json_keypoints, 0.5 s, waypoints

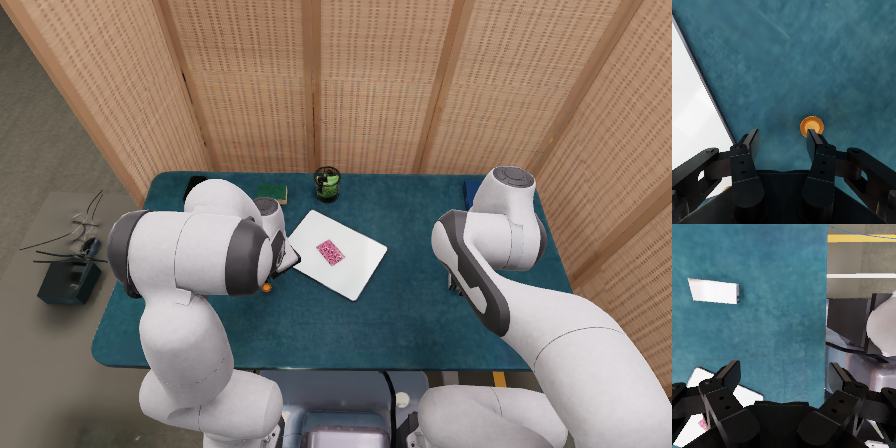R 316 -247 293, -7 1 -100, -100 -1 7, 85. L 412 227 52, -1 1 -100, -67 74 2, 48. Camera -148 37 1136, 57 2 -82, 7 -100 3
{"right": {"points": [323.6, -247.7, 412.3, 368.1, -246.4, 289.1, 263.4, -247.4, 296.0]}, "left": {"points": [413.6, 226.1, 171.7, 389.3, 252.5, 52.3, 434.7, 202.2, 51.2]}}

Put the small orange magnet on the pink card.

{"left": {"points": [386.7, 254.5, 155.7, 363.1, 279.8, 35.9, 408.2, 229.0, 35.5]}}
